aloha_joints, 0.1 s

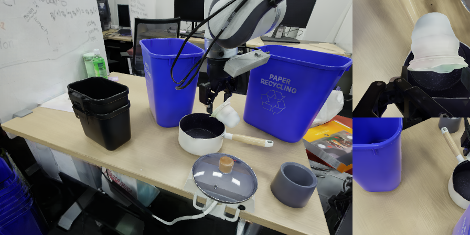R joints 41 23 -32 -113 10 128 6, 585 88 166, -5 -11 -99, 4 99 -11, 75. Camera 265 527 459, 65 -54 -54, -62 -78 3
[0.711, 0.408, -0.563, -1.968, 0.168, 2.229, 0.100, 0.85]

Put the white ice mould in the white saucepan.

[0.662, 0.501, -0.560, -1.842, 0.319, 2.222, 0.282, 0.74]
